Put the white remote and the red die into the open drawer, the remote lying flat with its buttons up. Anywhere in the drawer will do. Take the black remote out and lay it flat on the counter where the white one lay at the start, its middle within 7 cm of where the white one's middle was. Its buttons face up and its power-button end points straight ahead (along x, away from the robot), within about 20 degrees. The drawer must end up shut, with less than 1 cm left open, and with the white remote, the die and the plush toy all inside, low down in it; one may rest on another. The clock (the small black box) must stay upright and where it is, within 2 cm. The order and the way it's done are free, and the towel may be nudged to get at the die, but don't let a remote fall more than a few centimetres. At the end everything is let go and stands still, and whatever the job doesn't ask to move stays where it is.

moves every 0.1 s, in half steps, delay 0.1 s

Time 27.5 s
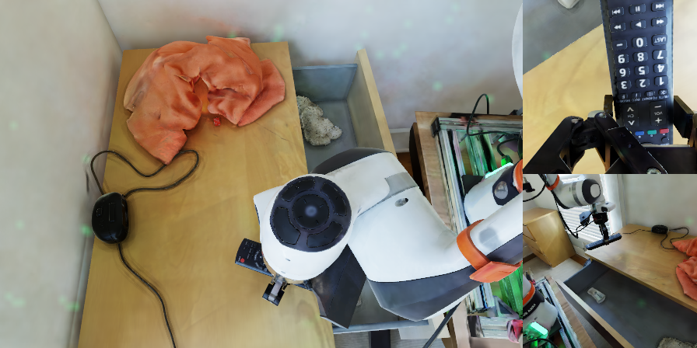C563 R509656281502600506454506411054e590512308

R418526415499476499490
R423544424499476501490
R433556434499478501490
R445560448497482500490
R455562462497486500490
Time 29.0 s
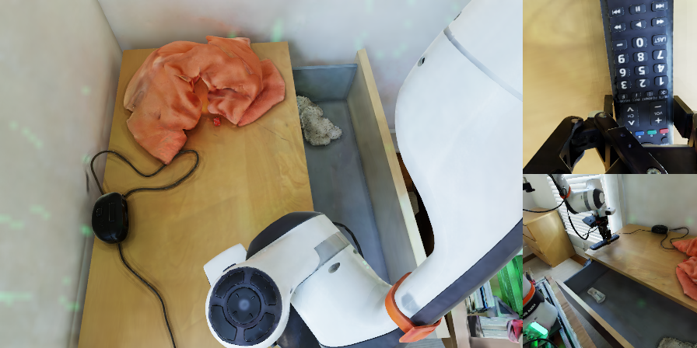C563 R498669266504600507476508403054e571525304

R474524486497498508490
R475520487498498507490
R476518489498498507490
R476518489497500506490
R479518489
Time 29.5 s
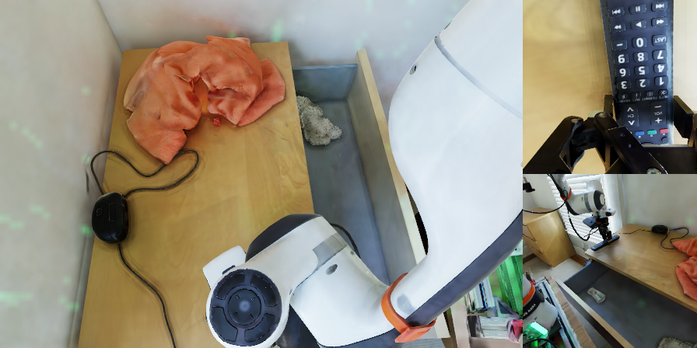C563 R496671265502600507477507403054e570526304

R486514494
R492508497
R496502498
hold
hold
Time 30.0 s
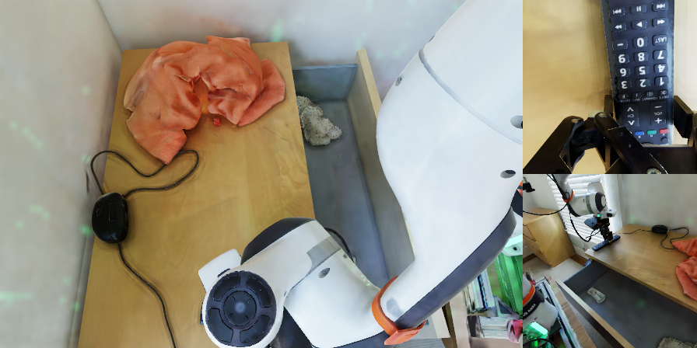C563 R494673264501600506476506403053e568528303

hold
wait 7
R503500500500500500517
R503500500500500500517
R503500500500500500517
R503500500500500500511
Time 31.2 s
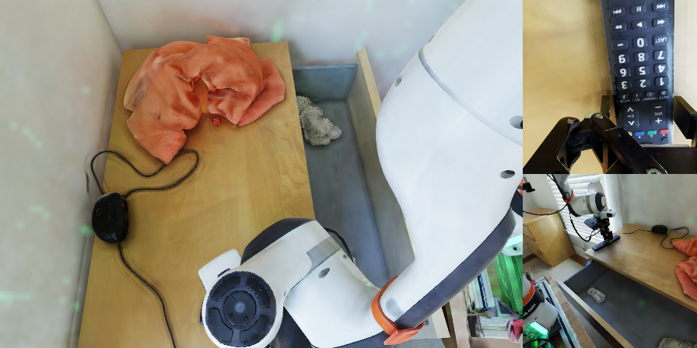C563 R494673264501600506476506403063e568528303

R503470500500508503500
R501442501500516506500
R498414515500524508500
R500392533501530510500
R501406561502534509500
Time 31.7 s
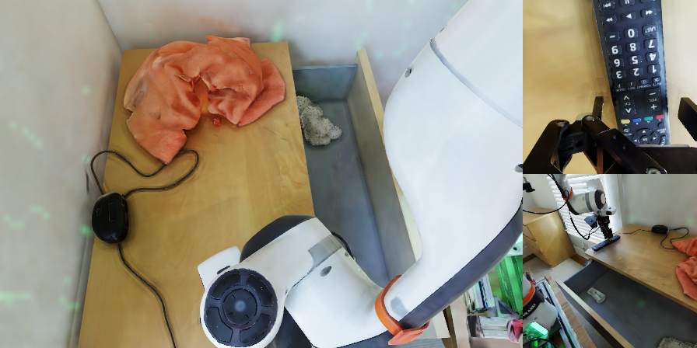C563 R492668264498600505468504405070e570526303

R505428587503534506500
R506454602501534504500
R506472605501532504500
R500482602501532504500
R497484595500532506500
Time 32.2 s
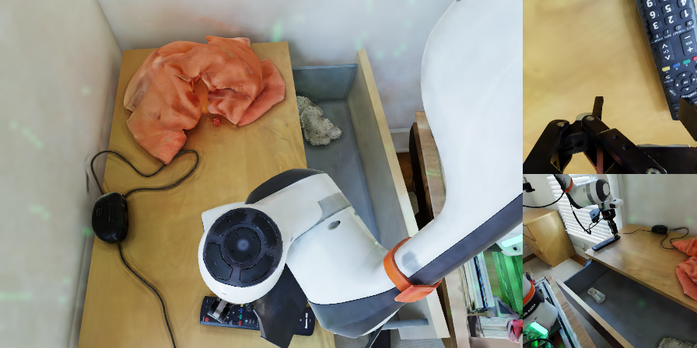C563 R488659282493599509447504415070e577520307

R494484592500532508500
R493482590500530508500
R492480593502530509500
R492480593502530509500
R491480594502530509500
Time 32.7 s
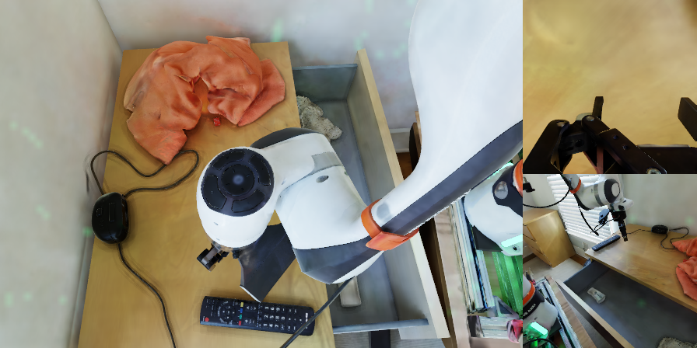C563 R484659298491599511433502426070e578519310

R491482594502530509500
R491482594505530509500
R488482594505530509500
R487482593505530509500
R484482593504530507500
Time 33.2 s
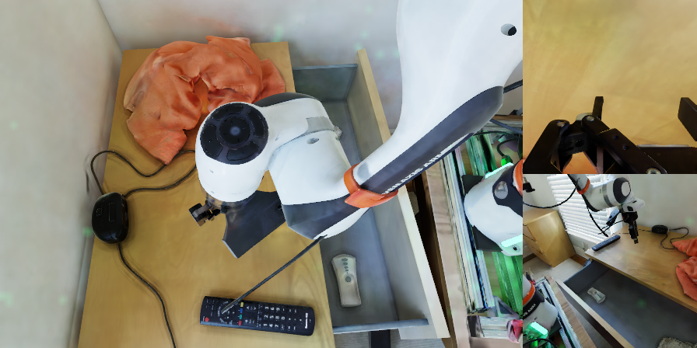C563 R481658316488598516419500441070e578519313

R480484594505528506500
R477488594505528506500
R475496595505530506500
R475504595505530506500
R475512595507530505500
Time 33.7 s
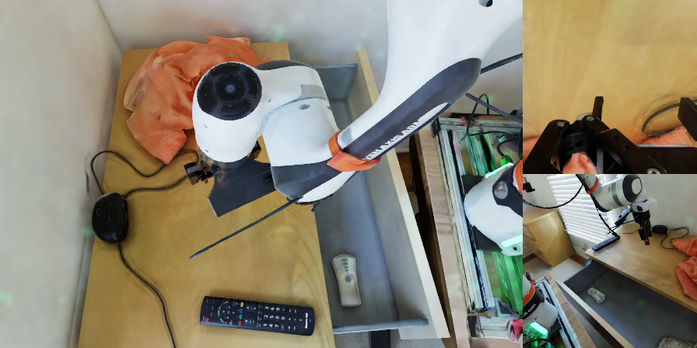C563 R478655334487597522409498458070e577519315

R475518595507530505500
R475522592507528505500
R476524584507526505500
R478520568506520503500
R480520556506516503500
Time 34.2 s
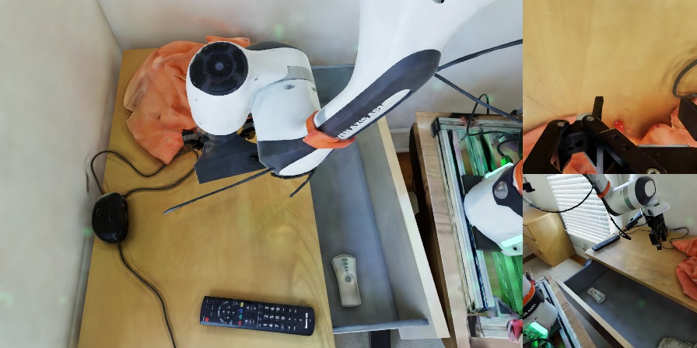C563 R476658351489595529403496476070e573523317

R482516546504514502500
R484514539504512502500
R485512535503510500500
R487510530503508500500
R489508521
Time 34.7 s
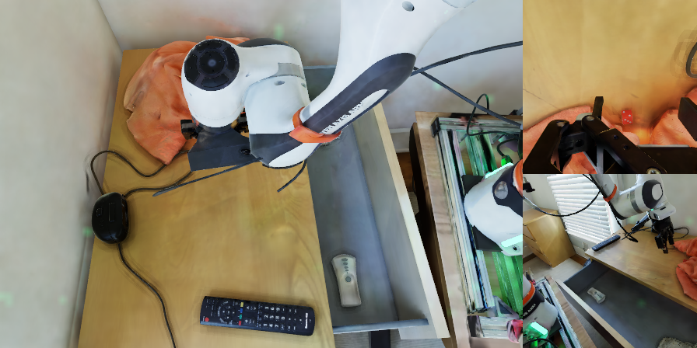C563 R475661358491594532401495484070e569526318

R491508519501506501500
R492508521
R492508524501506501500
R492508524
R491506517
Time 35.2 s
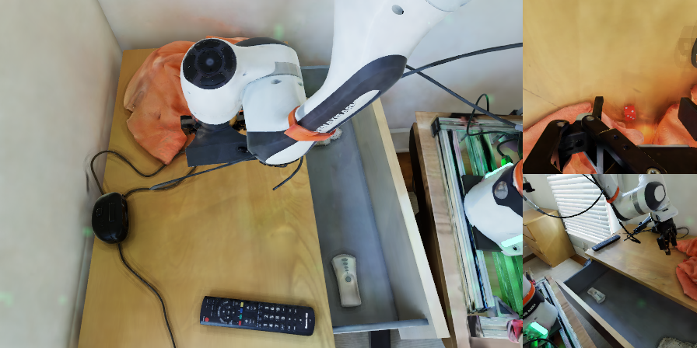C563 R474662361491594533401495488070e568527318

R491504511
R491502508
R493502507
R493502507
R495502507
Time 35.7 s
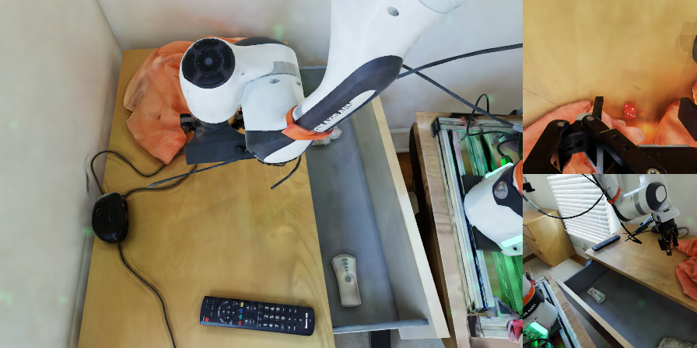C563 R474662363491594534401495488070e567528318

R497502506
hold
hold
R500500494
R500500494
